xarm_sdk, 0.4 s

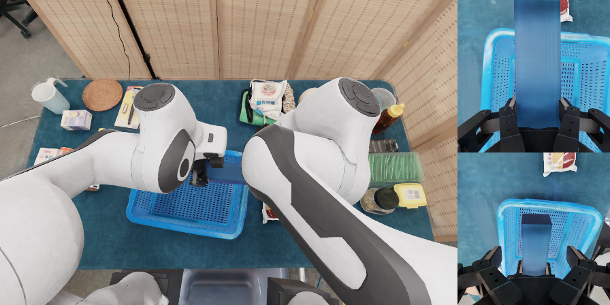R 365 -40 256, -2 36 -93, -100 -6 0, 85. L 358 80 186, -6 -18 -98, -100 -3 6, 46. Camera 163 -5 839, 36 4 -93, 11 -99 0
right.set_servo_cartesian([365.2, -39.5, 255.8, -179.8, 21.2, -86.7])
right.set_gripper_position(849)
left.set_servo_cartesian([358.2, 80.0, 186.0, 176.3, -10.2, -87.7])
left.set_gripper_position(457)

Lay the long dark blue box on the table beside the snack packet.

right.set_servo_cartesian([365.2, -39.5, 255.7, -179.8, 21.2, -86.8])
right.set_gripper_position(850)
left.set_servo_cartesian([358.4, 79.5, 194.5, 174.8, -9.7, -85.7])
left.set_gripper_position(61)
